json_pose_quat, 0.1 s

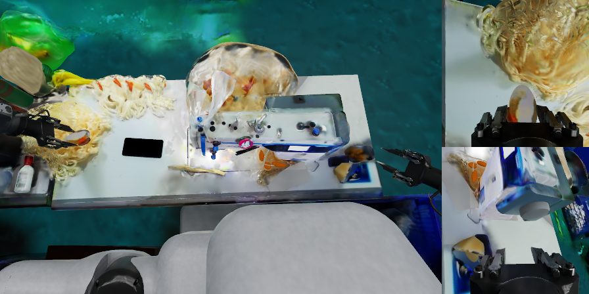R 282 -466 194, 60 39 -70, 79 -16 59, 41. L 392 506 138, 7 -33 -94, 98 22 0, 46. Camera 106 29 945, 28 -1 -96, -4 -100 0
{"right": {"position": [0.282, -0.466, 0.194], "rotation": [0.074, 0.659, 0.644, 0.382], "gripper": 0.041}, "left": {"position": [0.392, 0.506, 0.138], "rotation": [0.134, 0.617, 0.768, -0.108], "gripper": 0.046}}

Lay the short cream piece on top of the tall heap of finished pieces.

{"right": {"position": [0.280, -0.460, 0.192], "rotation": [0.083, 0.644, 0.661, 0.376], "gripper": 0.037}, "left": {"position": [0.401, 0.518, 0.137], "rotation": [0.135, 0.610, 0.773, -0.106], "gripper": 0.034}}
